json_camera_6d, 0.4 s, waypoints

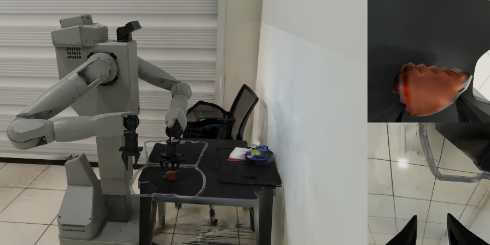R -239 205 1467, -3 99 16, 100 2 4, 33. L -75 251 1628, -12 99 3, -78 -8 -62, 56. Camera 830, 0 -94 -34
{"right": {"position": [-0.239, 0.205, 1.467], "rotation": [-0.039, -0.164, 0.986, 0.999, 0.024, 0.043], "gripper": 0.033}, "left": {"position": [-0.075, 0.251, 1.628], "rotation": [0.614, 0.102, -0.783, -0.780, -0.078, -0.621], "gripper": 0.056}}

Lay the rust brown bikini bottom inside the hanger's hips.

{"right": {"position": [-0.241, 0.205, 1.468], "rotation": [-0.038, -0.164, 0.986, 0.999, 0.024, 0.043], "gripper": 0.034}, "left": {"position": [-0.077, 0.250, 1.626], "rotation": [0.614, 0.106, -0.782, -0.778, -0.089, -0.622], "gripper": 0.055}}
